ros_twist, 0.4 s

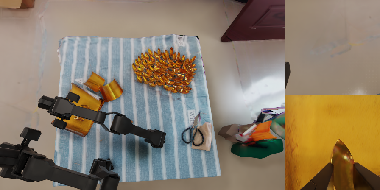R 349 215 106, 21 20 -96, 68 -73 -1, 15. L 233 398 301, 55 53 -64, 69 -72 -1, 86. Camera 13 -69 1062, 24 -12 -96, -44 -90 0

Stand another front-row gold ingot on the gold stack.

right_twist: {linear: {x: 0.015, y: 0.035, z: -0.038}, angular: {x: 0.00, y: 0.00, z: 0.00}}
right_gripper: {position: 0.016}
left_twist: {linear: {x: 0.000, y: 0.000, z: 0.000}, angular: {x: 0.00, y: 0.00, z: 0.00}}
left_gripper: {position: 0.086}
